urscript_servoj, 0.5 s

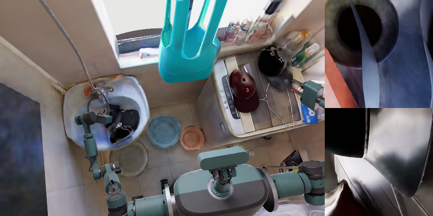R joints 136 -46 97 105 61 -69 -107, 449 -579 955, 77 30 -56, -50 -26 -82, 60. L joints -140 -75 89 -77 -34 88 23, 513 492 695, 20 -33 -92, -38 -89 24, 64. Camera 158 193 2127, 24 -4 -97, -17 -99 0
servoj([2.3815, -0.8109, 1.6867, 1.8280, 1.0621, -1.2007, -1.8747]) # right
rq_move(78) # right
servoj([-2.4427, -1.3048, 1.5576, -1.3466, -0.5979, 1.5405, 0.4061]) # left
rq_move(66) # left

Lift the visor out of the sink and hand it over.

servoj([-2.4428, -1.3117, 1.5623, -1.3339, -0.5926, 1.5261, 0.4054]) # left
rq_move(65) # left
